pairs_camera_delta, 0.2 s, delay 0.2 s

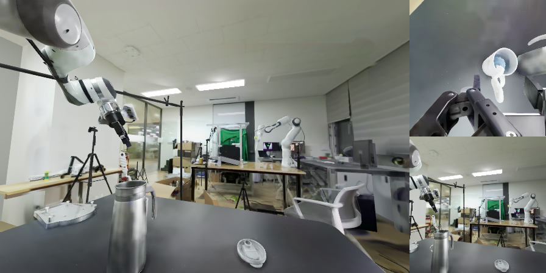R -381 35 637, 51 84 -17, 26 -34 -90, 53. Camera 343, 1 -100 8

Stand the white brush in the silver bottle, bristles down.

position x=-21 y=+49 z=-30 rotation rx=+0.9 ry=-0.1 rz=-6.2 grip=-6
